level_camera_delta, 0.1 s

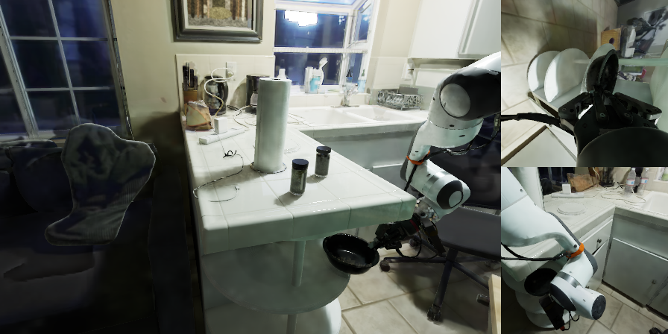R 424 586 730, -80 59 -14, -59 -81 -7, 7. Camera 341, 1 38 93, 100 -1 0

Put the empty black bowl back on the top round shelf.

R497509499504502499493
